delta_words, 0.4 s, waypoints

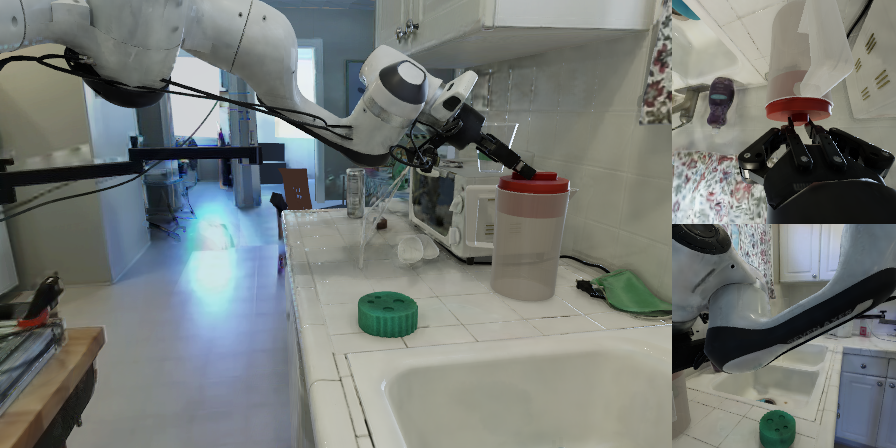R 344 117 805, 82 56 -13, 16 0 99, 27. Camera 352, 0 26 97, 100 1 0

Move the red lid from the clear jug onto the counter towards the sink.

R up 35 tipaway 0 close 27
